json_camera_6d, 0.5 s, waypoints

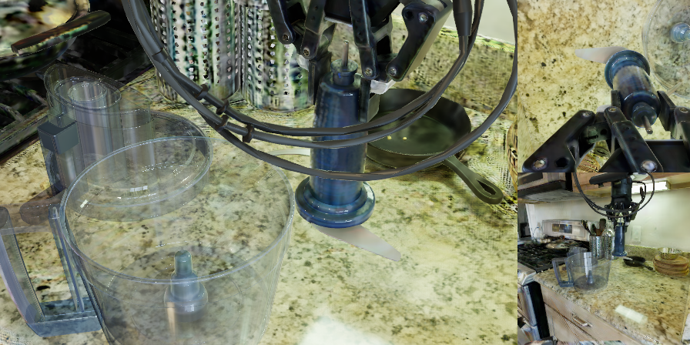R 62 -57 578, 0 80 60, -81 -35 47, 39. Camera 573, 0 -80 -59
{"arm": {"position": [0.062, -0.057, 0.578], "rotation": [-0.589, 0.485, -0.646, -0.808, -0.350, 0.474], "gripper": 0.039}}

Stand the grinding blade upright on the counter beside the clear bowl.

{"arm": {"position": [0.150, 0.038, 0.624], "rotation": [-0.585, 0.482, -0.652, -0.811, -0.343, 0.474], "gripper": 0.000}}
